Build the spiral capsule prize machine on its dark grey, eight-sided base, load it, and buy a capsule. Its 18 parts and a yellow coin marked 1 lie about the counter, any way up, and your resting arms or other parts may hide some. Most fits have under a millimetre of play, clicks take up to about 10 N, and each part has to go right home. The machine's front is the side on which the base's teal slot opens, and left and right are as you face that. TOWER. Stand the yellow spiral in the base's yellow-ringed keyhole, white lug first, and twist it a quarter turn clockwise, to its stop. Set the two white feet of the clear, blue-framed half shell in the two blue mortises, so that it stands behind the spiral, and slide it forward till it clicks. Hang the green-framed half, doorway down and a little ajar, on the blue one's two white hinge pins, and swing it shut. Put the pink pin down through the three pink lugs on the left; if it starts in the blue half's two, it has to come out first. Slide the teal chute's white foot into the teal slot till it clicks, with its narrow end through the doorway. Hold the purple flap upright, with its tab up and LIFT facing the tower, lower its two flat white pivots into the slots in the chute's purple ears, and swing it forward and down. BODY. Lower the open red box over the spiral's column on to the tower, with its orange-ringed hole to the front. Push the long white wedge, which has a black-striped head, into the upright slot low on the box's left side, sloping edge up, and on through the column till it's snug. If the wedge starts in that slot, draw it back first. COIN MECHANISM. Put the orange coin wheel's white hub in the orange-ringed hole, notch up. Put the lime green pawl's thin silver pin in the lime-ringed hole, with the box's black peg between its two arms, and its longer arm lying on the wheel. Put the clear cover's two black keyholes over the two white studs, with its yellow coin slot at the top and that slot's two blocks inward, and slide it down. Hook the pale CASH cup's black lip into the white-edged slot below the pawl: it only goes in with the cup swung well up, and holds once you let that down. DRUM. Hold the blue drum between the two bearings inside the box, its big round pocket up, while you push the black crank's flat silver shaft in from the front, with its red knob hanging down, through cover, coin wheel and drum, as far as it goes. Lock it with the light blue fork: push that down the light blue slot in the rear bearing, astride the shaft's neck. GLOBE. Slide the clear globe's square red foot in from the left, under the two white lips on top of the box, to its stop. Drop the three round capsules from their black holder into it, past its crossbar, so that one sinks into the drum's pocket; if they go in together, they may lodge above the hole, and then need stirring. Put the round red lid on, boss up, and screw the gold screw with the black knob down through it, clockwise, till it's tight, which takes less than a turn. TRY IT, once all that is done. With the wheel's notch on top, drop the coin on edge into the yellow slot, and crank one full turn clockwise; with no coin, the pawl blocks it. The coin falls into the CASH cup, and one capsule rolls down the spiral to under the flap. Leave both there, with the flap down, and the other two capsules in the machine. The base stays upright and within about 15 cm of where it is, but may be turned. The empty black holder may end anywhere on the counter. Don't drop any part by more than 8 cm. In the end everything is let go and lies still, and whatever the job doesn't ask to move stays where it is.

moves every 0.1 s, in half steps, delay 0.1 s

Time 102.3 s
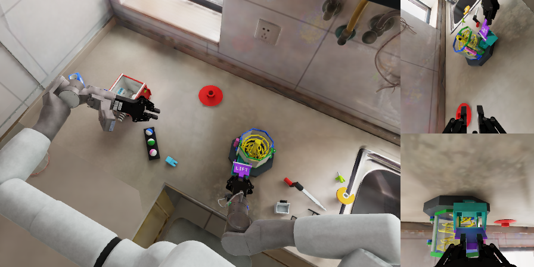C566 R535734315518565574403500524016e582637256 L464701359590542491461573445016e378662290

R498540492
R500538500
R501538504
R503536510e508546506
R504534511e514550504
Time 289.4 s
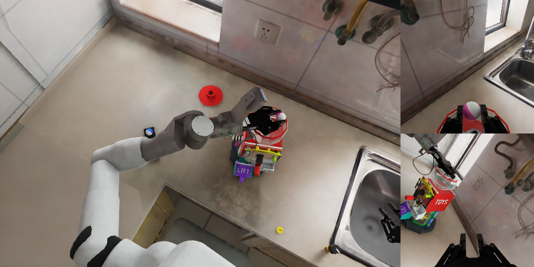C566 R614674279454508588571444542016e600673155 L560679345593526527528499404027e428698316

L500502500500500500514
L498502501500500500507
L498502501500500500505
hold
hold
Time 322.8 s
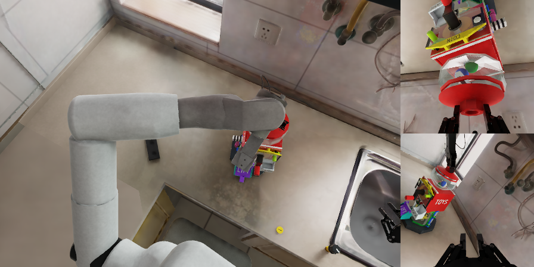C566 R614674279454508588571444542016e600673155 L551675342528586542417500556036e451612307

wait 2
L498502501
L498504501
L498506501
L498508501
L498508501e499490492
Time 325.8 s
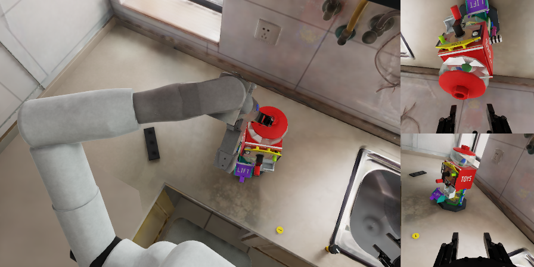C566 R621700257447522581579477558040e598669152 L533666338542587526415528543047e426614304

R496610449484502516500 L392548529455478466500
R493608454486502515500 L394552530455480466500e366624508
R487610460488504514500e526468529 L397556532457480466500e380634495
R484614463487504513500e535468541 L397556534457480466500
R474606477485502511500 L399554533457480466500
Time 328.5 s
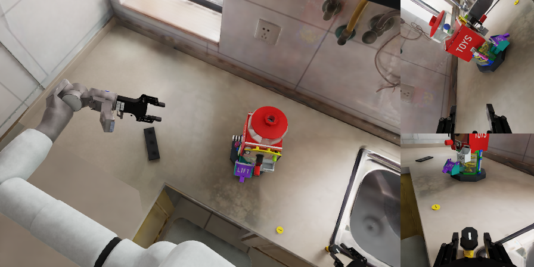C566 R609741256445526580582498557040e608664167 L467697359595531492470578445047e379662291

R490504503
R497502499499500503460
R497502499501500502460
R497504499500498500473
R499504496498500501475
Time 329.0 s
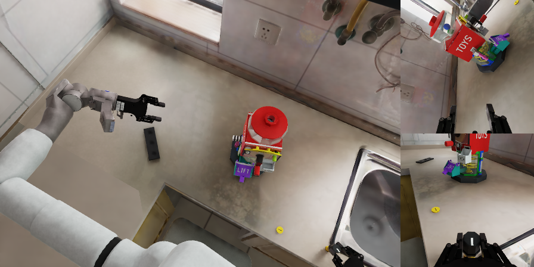C566 R608741257445525579582498558026e609664168 L467697359595531492470578445047e379662291

R499504498498500501475
R499504498498500501475
R499504496
R499504496
R499504498
R499504498
R499504496
R499504496
R499504498
R499504498
R499498498
R499490498
R499474498
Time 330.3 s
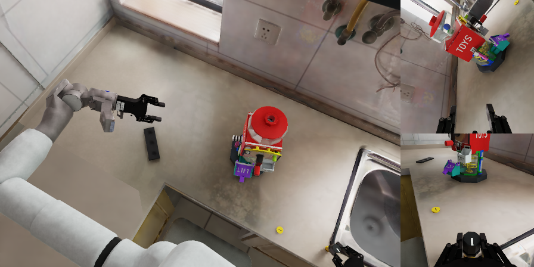C566 R608741257444526579582499558026e608664167 L467697359595531492470578445047e379662291

R501456504
R503436510
R501428508506498498490
R486410528501488491490e480488471
R472396549498480486490e491488484
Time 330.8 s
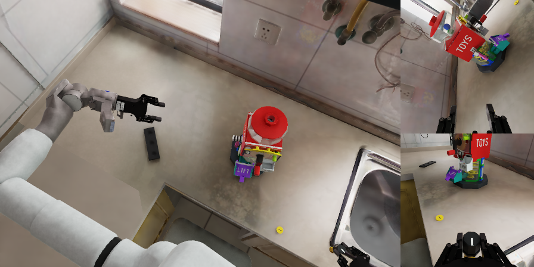C566 R607730257443528577580500559026e604664159 L467697359595531492470578445047e379662291

R457396567499476485490
R450408571500478487490
R444410579500478487490
R441412583502478487490
R439416583503480489490
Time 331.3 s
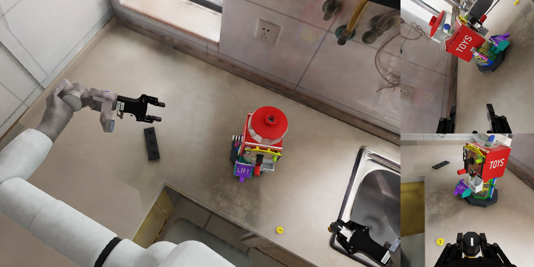C566 R595707275433539563567494574026e606662163 L467697359595531492470578445047e379662291

R439418585503480491490
R439418585504482492490
R439420585504484494490
R441420584505486496490
R441420584503486497490
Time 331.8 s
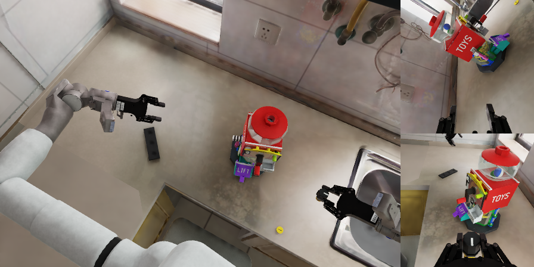C566 R582691294428543555557491582026e613661179 L467697359595531492470578445047e379662291

R441420584504488499490e517496596
R439420583504488501490e512498599
R436426582504488505490
R436428582504488507490
R437424584505490509490
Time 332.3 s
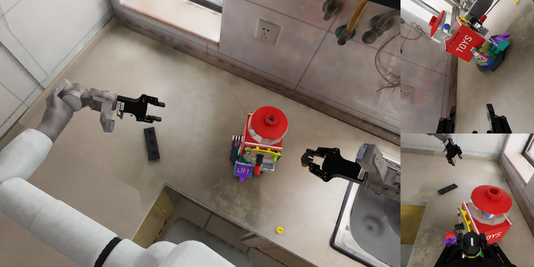C566 R568673315423542549549490586026e615658203 L467697359595531492470578445047e379662291

R439424585504490511490
R438430586501490515490
R436432586499488517490
R441456576500488519490
R449478569498490520490e456514590
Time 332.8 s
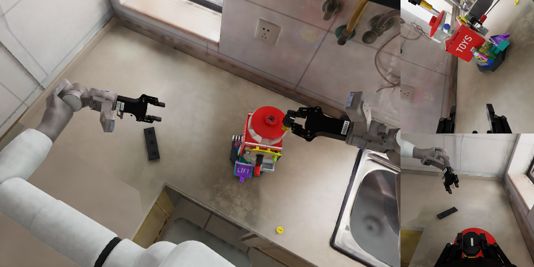C566 R552656337414531541542495591026e609655229 L467697359595531492470578445047e379662291

R471506541496494514490
R485516518499496511490
R497510503500498506490
hold
R496496499
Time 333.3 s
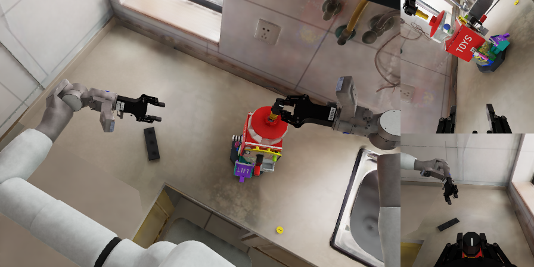C566 R549659343411526538540500592026e604657238 L467697359595531492470578445047e379662291

R497494499
R497494499
hold
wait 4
R500504500
R500508500502500499490
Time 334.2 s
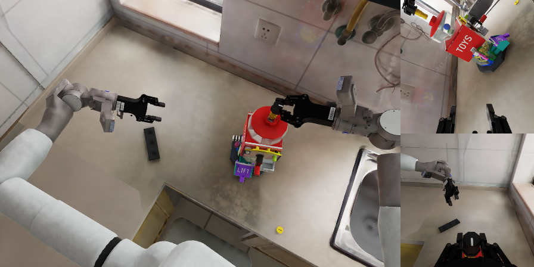C566 R548658343411525538539500592026e604658238 L467697359595531492470578445047e379662291

R499512498503500501490
R501512497
R502514499
R500512500502500499490
R500510500
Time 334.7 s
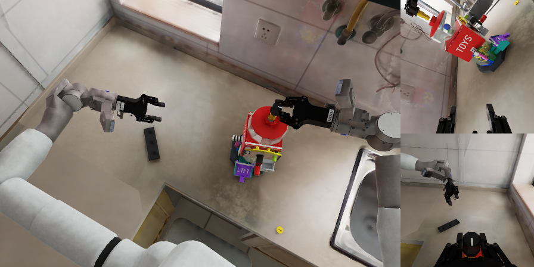C566 R548660343411524538539498592026e605659238 L467697359595531492470578445047e379662291

R502510499
R502512499
R502514499
R500514500e503494495
R500516500e503492495
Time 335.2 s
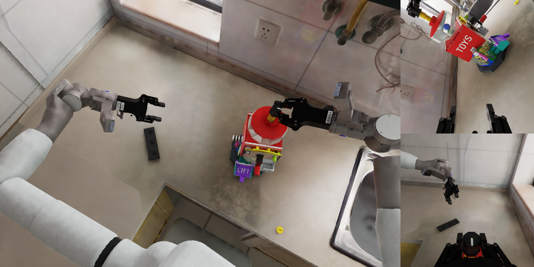C566 R548662343410523538539498592026e605659238 L467697359595531492470578445047e379662291

R502518499
R500514500
R500512500
R500514500
R502516499
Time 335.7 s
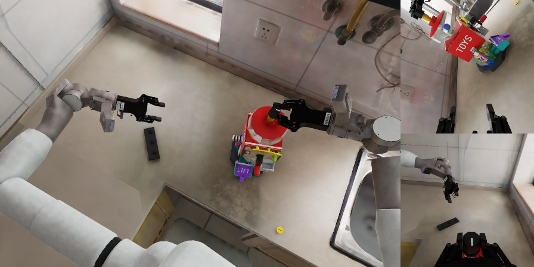C566 R548664343411524538539498592026e605659237 L467697359595531492470578445047e379662291

R502516499
R502516499
R500514500
R500514500
R500514500
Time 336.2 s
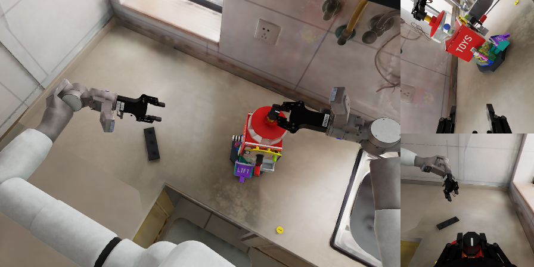C566 R548666343411524538539498592026e605660237 L467697359595531492470578445047e379662291

R502514499
R502514499
R500514500
R500514500
R500514500e501492497
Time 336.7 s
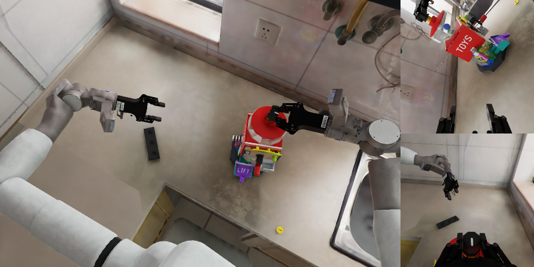C566 R548668343411524538539498592026e605661237 L467697359595531492470578445047e379662291

R502514499e501492497
R502516499
R500514500
R502514499
R500500500500500500490
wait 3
R502504499497512499490
R504504501497526497490
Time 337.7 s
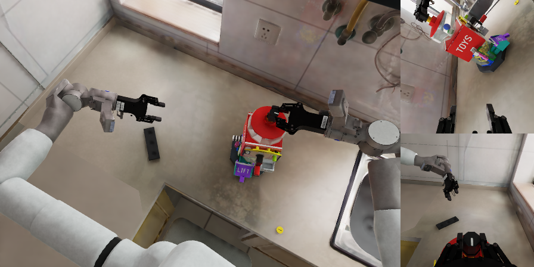C566 R548668343412523541542498591026e607660233 L467697359595531492470578445047e379662291

R503504497497542497490
R503504497499556498490
R501504491500558500490
R501504491500558500490e517530437
R502504493500560500490e508534461
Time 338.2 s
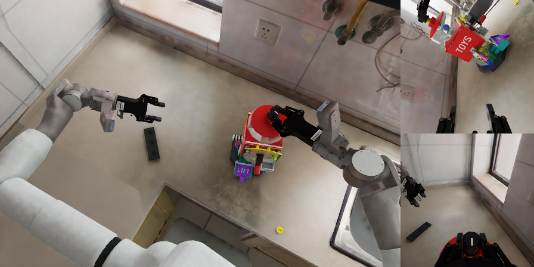C566 R549669345437524574576498565026e613662220 L467697359595531492470578445047e379662291

R500504494501560502490
R498504492500558500490
R496504493499558498490
R494504496499558498490
R495504497500558500490e458534596
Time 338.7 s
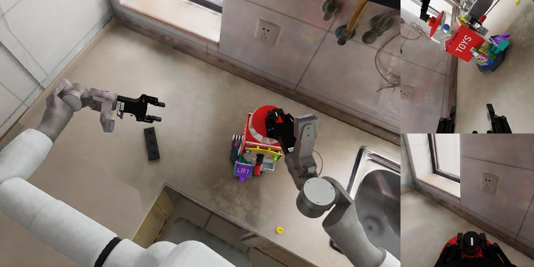C566 R551669344487524596599499514026e612667221 L467697359595531492470578445047e379662291

R493502498500544500490e457532586
R491504499501532502490
R498502501500518500490
R496502501
hold
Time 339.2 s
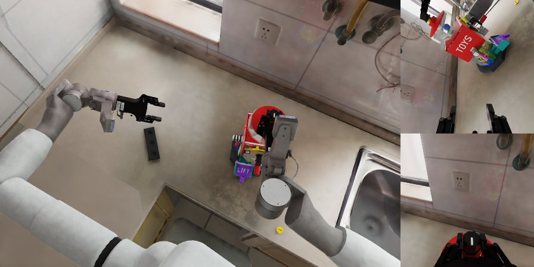C566 R551669344517524596598499482026e604672238 L467697359595531492470578445047e379662291

hold
hold
R500500500500498500520
R500500500500500500520
R502500499500500500518
hold
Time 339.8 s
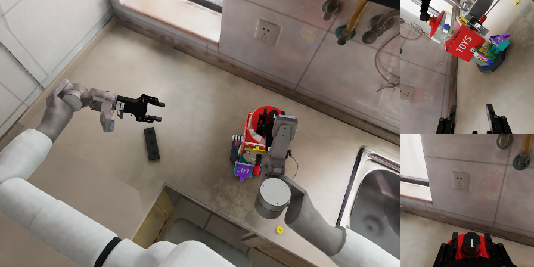C566 R551669344517524596598499483044e604672237 L467697359595531492470578445047e379662291

hold
hold
hold
R498500501500484500500
R498500501500468500500
R510498497502450499500
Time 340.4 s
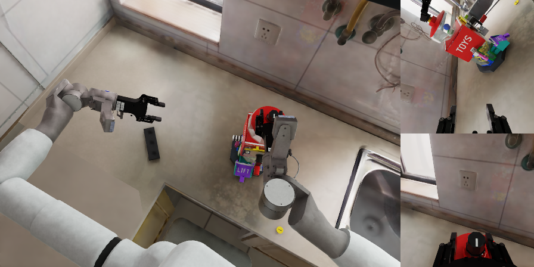C566 R549670344504524597600499496045e607671232 L467697359595531492470578445047e379662291

R508498498502434499500
R518500498499434498500
R520500498499454498500e515498449
R519498500499454498500e508500472
R513502500498466501500
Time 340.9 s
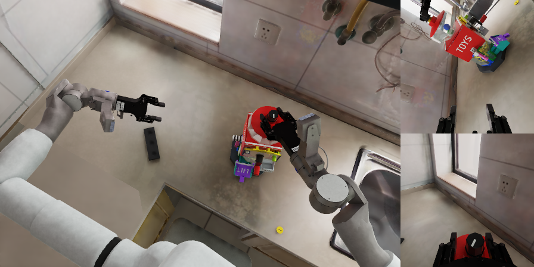C566 R547669343455524586589498546045e613669217 L467697359595531492470578445047e379662291

R518500505500460500500
R503496501502444499500
R515500508500460500500
R511500509499454498500
R498500501499434498500
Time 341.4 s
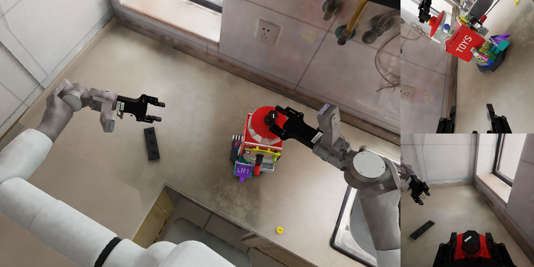C566 R548669342427524565566498575045e612668222 L467697359595531492470578445047e379662291

R508498510500444500500e453488606
R506498513500460500500e449490595
R503496510500480500468
R501496510502496499468
R501498504502500499478
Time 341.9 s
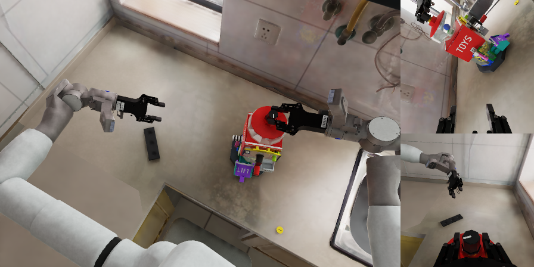C566 R549669342409524534534498594031e603665240 L467697359595531492470578445047e379662291

R501500502500500500487
R501500502500500500487
R501500502500500500487
R501500502500514500490
R501500502500526500490
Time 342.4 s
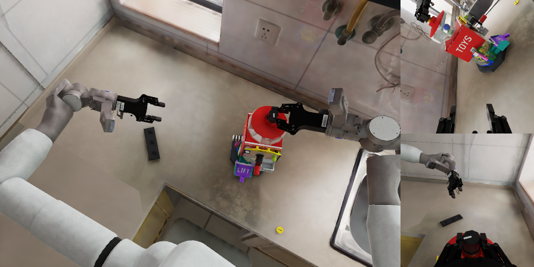C566 R549669343410524536536498593028e604665238 L467697359595531492470578445047e379662291

R501502497500542500490
R501502497500556500490
R501504491502558499490
R501504491502558499490
R502504493500558500490
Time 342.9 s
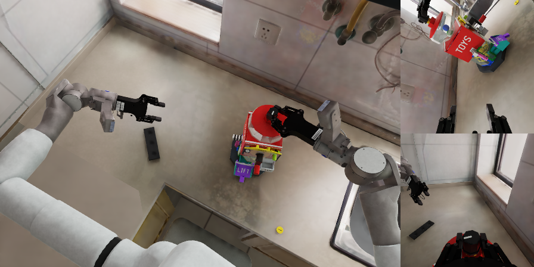C566 R549669344434524572573498568028e612670222 L467697359595531492470578445047e379662291

R502504493500558500490e498542480
R500504494500560500490e488550508
R498504494501560502490
R499504496501560502490
R497504497500560500490
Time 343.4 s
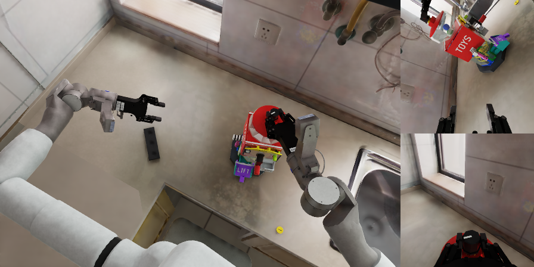C566 R551669344482523596598499519028e610678221 L467697359595531492470578445047e379662291

R495504497500546500490
R494504500500534500490e452534566
R496502501498518501490e470524537
R496502501
hold
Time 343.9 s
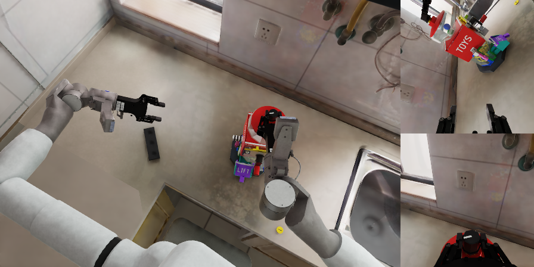C566 R551670344513524596599498487027e601685236 L467697359595531492470578445047e379662291

hold
hold
hold
R502502499500500500519
R500502500500500500519
R500502500500500500515
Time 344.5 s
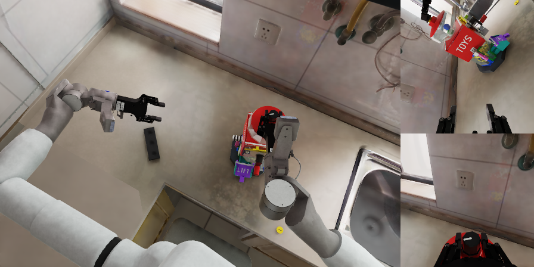C566 R551670344513524596599498487036e601685236 L467697359595531492470578445047e379662291

hold
hold
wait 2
R498500501500484500500
R496498501500468500500
R510496497502450499500
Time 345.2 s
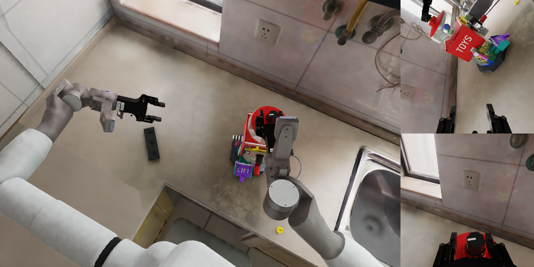C566 R549670344504524597600499497045e603684233 L467697359595531492470578445047e379662291

R508496498502434499500
R518498498499432498500e536470423
R520498498499450498500e520478453
R518496498499450498500e512478479
R517496501499466498500
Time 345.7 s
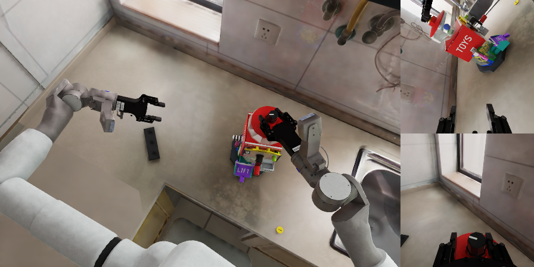C566 R547670343452524584587498550045e611679219 L467697359595531492470578445047e379662291

R514496504500458500500
R500496500502442499500
R513500506499458498500
R509498508499454498500
R498496501500434500500
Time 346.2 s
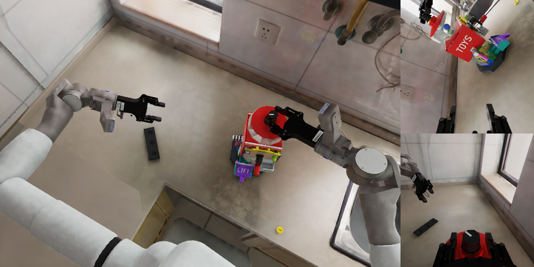C566 R548670342424524561562498578045e610674225 L467697359595531492470578445047e379662291

R507496508500446500500
R504494511500460500500
R501494508500480500468
R503498510501496496468
R501496502501500497479
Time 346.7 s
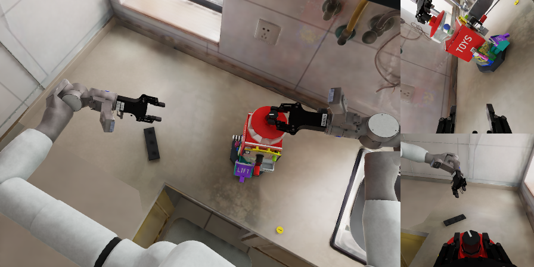C566 R549670342407524529530498595028e601666243 L467697359595531492470578445047e379662291

R501498502500500500487
R501498502500500500486
R501498502500500500486
R501498502502512499490
R501498502500524500490
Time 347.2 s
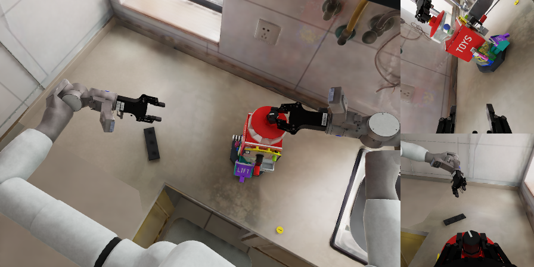C566 R549670343409525533533498594028e603666240 L467697359595531492470578445047e379662291

R501500497500538500490
R501500497501550502490
R502502493501554502490e537540408
R502502493500554500490e523540423
R500502494501554502490
